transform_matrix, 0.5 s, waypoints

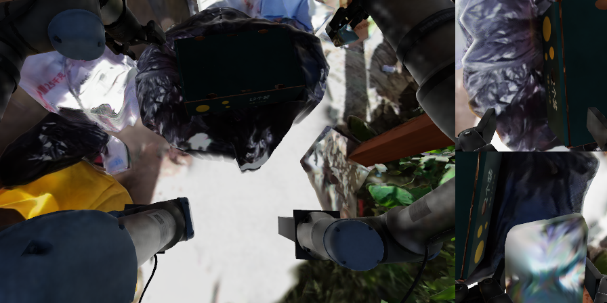R 656 -351 640, 0 9 -100, 46 -88 -8, 72. L 512 256 694, 19 -12 -98, 15 -98 15, 88. Camera 72 -2 1202, 27 3 -96, 3 -100 -2
right matrix: 0.887 0.461 -0.001 0.656 0.459 -0.883 0.094 -0.351 0.043 -0.084 -0.996 0.640; gripper: 0.072
left matrix: 0.971 0.150 0.186 0.512 0.173 -0.978 -0.117 0.256 0.165 0.146 -0.975 0.694; gripper: 0.088

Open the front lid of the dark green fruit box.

right matrix: 0.887 0.462 0.000 0.656 0.460 -0.883 0.094 -0.351 0.043 -0.083 -0.996 0.640; gripper: 0.032
left matrix: 0.972 0.228 0.062 0.541 0.232 -0.970 -0.070 0.149 0.044 0.083 -0.996 0.589
